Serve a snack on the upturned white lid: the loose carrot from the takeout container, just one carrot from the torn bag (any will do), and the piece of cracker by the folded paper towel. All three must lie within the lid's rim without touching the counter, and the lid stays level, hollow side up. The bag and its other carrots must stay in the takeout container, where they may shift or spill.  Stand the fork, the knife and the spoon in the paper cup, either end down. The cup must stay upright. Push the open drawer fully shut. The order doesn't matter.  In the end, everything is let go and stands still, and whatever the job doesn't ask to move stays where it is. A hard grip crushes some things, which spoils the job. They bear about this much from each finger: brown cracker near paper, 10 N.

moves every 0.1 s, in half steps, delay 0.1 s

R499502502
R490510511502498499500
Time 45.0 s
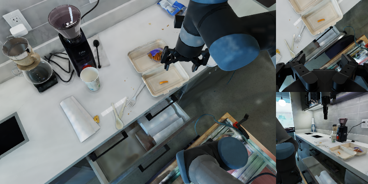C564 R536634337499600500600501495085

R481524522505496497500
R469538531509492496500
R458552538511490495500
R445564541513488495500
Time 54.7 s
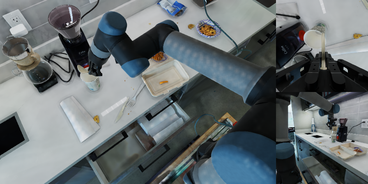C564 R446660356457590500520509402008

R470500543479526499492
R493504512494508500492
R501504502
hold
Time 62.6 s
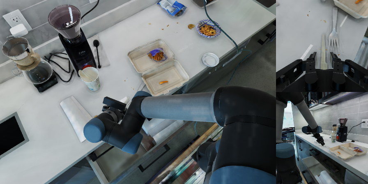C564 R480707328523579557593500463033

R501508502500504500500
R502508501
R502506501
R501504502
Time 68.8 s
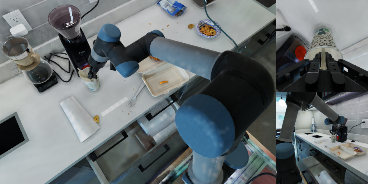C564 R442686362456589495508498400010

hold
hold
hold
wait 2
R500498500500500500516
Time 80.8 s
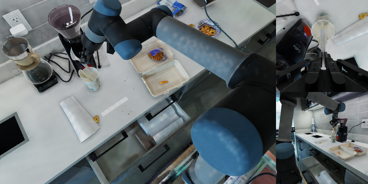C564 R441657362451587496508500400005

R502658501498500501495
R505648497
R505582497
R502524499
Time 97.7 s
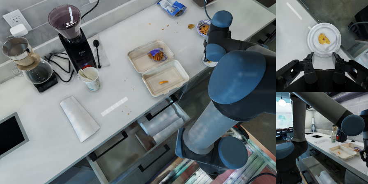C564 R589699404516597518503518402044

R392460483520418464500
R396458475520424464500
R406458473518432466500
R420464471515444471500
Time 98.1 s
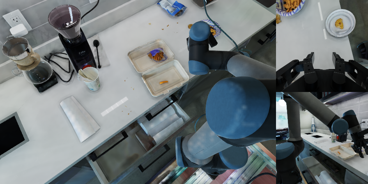C564 R570692400523589540553523418044

R440472474512456476500
R462482481507472486500
R483492492502488493500
R495498497
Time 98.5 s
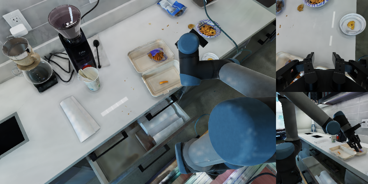C564 R562687397523584549571520433044

hold
hold
hold
R484504502501492498500
R445514510503470489500
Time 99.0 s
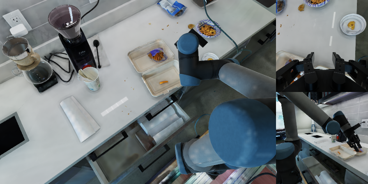C564 R562687397523584550572520433044

R391526516507442478500
R350536510508422469500
R337538499510418466500
R354534486510428468500
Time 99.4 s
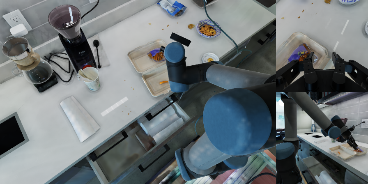C564 R538692399513577562595509470044

R399524487509452479500
R454512491504478491500
R489506499
hold
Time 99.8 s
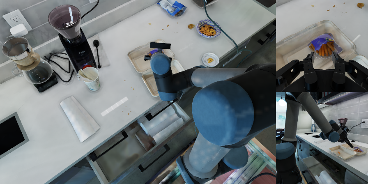C564 R525695397506574567600500491044

hold
hold
hold
R502508506500500500469
R501514512500500500469
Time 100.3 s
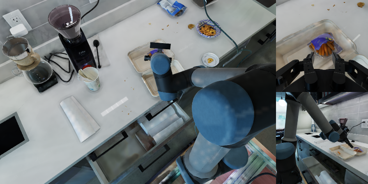C564 R525696397506574566600500491042

R502518516500500500471
R502516516500500500486
R502514516
R502512514
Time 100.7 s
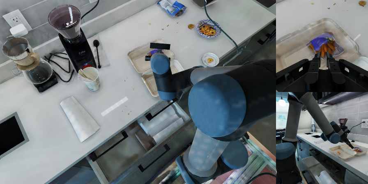C564 R525699400506575566600500491013

R503508512
R503508512
R503508512
R501508512
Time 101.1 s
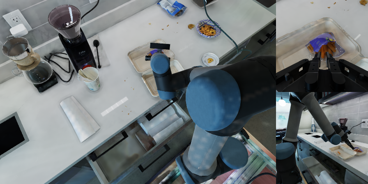C564 R526701401506575566600500491013

R501506510
R501506510
R503506510
R503504510
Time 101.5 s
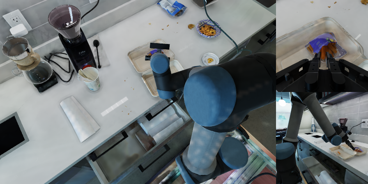C564 R526702402506575566600500491013

R502504508
R502502508
R502504506
R502502508
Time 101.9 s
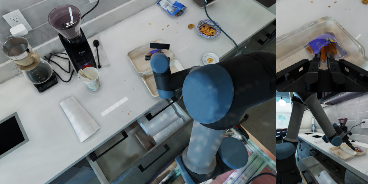C564 R526703403506575566600500491013

R502504506
R502502508
R502504506
R502504506
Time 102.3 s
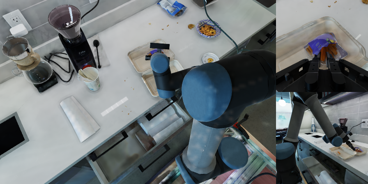C564 R526704404506575566600500491013

R502504506
R502504508
R502502508
R500502506
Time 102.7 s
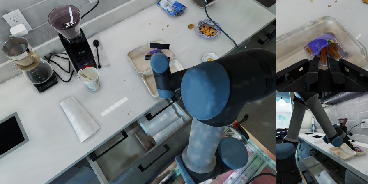C564 R526705405506575566600500491013

R501502504
hold
hold
hold
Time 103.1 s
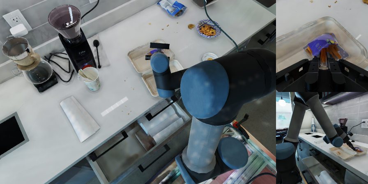C564 R526705405506574567600500491013

R501500502500500500487
R501500502500500500487
R501500502500500500488
R500500500500500500493
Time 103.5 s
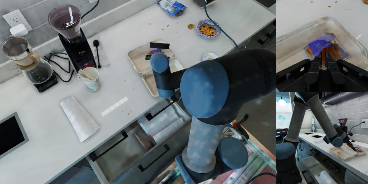C564 R526705405506574567600500491007

R500500500500500500493
R500500500500500500493
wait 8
R500492492
R500482484
R498474478
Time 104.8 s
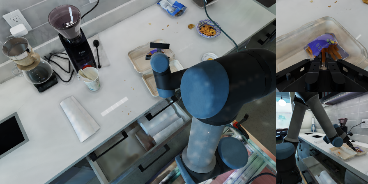C564 R526704404506575566600500491007

R496474476
R496474476
R497474474
R498474476
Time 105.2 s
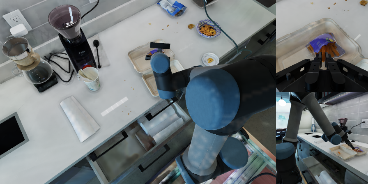C564 R526699400506575566600500491007

R498476476
R498484484
R497492490
R497498497
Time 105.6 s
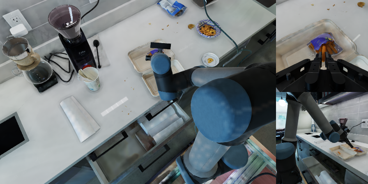C564 R526696398506575566600500491007

R497498497
hold
hold
hold
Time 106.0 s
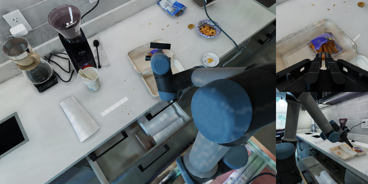C564 R525696398506574566600500491007

hold
R532482510504514499493
R603444531510544499493
R668406541516570500493
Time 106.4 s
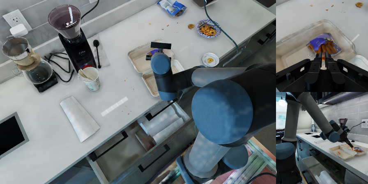C564 R532693399512573567598500482007

R658408533516564500493
R585446515510534499493
R524484506504510499493
R501496504
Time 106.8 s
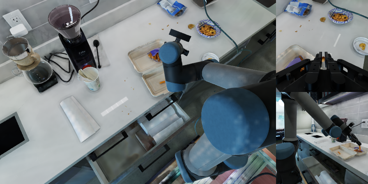C564 R551682403531568566589502455007

R501498504
R501498504
hold
R558516516501522498493
R687552534506568492493
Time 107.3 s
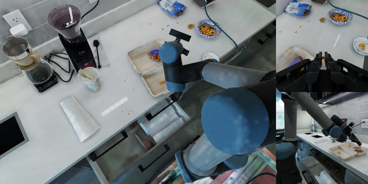C564 R553682404534568565588502453007

R802582531514608482493
R725560514511578485493
R649538494507552488493
R555512496503520497493
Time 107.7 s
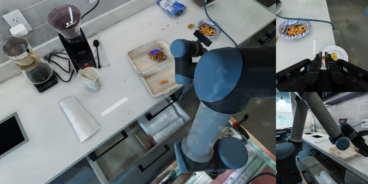C564 R592693407566560544556500417007

R543510497503516497493
hold
hold
hold
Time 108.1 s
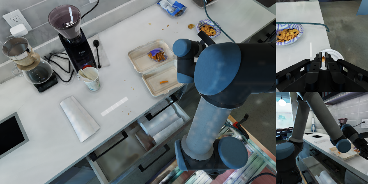C564 R598694407570559540550500413007

hold
R507508504501500498493
R514516507501500496493
R517520508503500495493
R515518509503500495493
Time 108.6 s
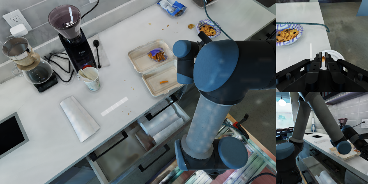C564 R599696408571557541550500413007

R514516507
R514516505501500496493
R504514501
R497514497
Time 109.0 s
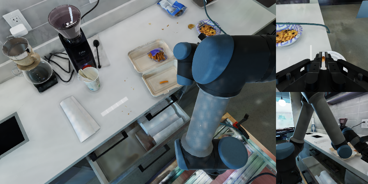C564 R601698409572555542550500413007

R492510494
R492510494
R495508495
R495510495
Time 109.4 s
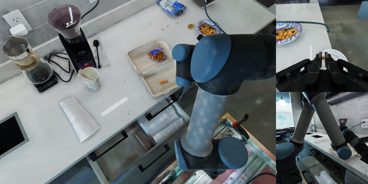C564 R600700408573554542550500413007

R494510493
R494510493
R494510493
R495510495
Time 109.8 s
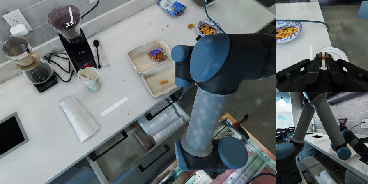C564 R599701408573554542550500413007

R494510493
R497506495
R497506495
R497508497
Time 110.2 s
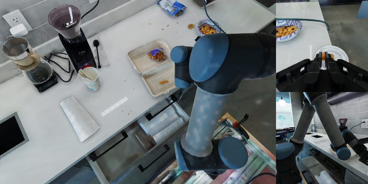C564 R599702408573554542550500413007

R497508497
R497508497
R497508495
R497508495
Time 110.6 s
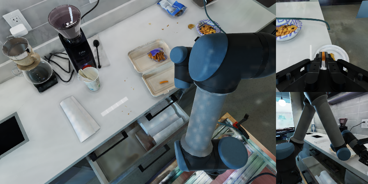C564 R598703407573554542550500413007

R497508495
R497508497
R497508497
R497508497
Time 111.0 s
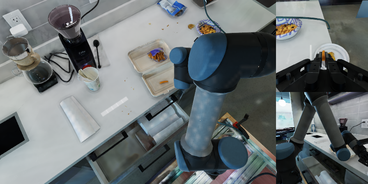C564 R598704407573554542550500413007

R497506497
R499504496
R499502496
R499502496
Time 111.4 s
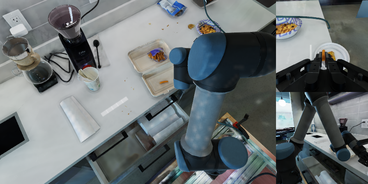C564 R598704407573555542550500413007

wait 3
R500500500500500500514
R500498500500500500509
R500486500496502509509
R499476498494504516500
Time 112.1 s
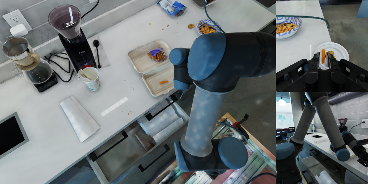C564 R598704407572556541550500413016

R500468500493506520500
R501468502493506520500
R501466502491506523500
R501466502491506523500
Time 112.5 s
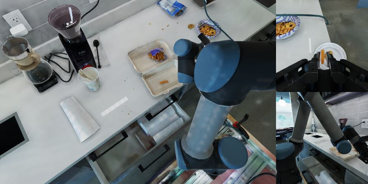C564 R597699406565567535547501412016

R501466502493506520500
R501464504493506520500
R503464503493506520500
R503464503491508523500
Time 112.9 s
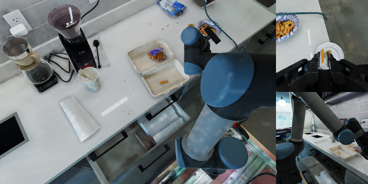C564 R597693406556577529543502410016

R501464502491508523500
R501464502493506522500
R501476502497504513500
R503488503
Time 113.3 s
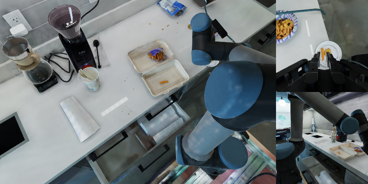C564 R597688406547585523540503408016

R503496503
R503496503
R503496503
R503498503
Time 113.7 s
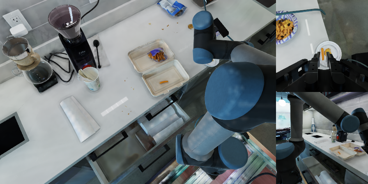C564 R597688406547585523539503408016

R501498502
hold
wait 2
R478504495499500504500
R420518479500500516500
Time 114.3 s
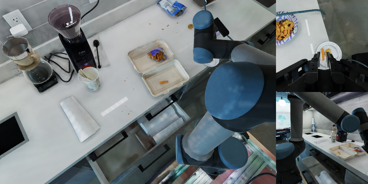C564 R596688406546586523539503408016

R345532452496500534500
R282542416492504548500
R253542378483508554500
R255538347476512552500
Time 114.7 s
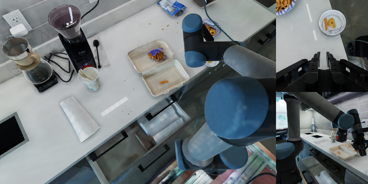C564 R562694393523596518535509407016

R283528333472514544500
R332518347473514532500
R396510393480510520500
R455506448490504509500
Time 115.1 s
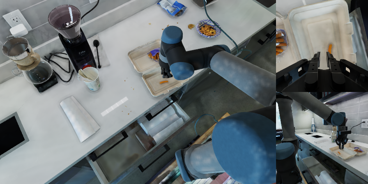C564 R529698367501600501526501403016

R490504484
R500502494
R500502494
R501502496
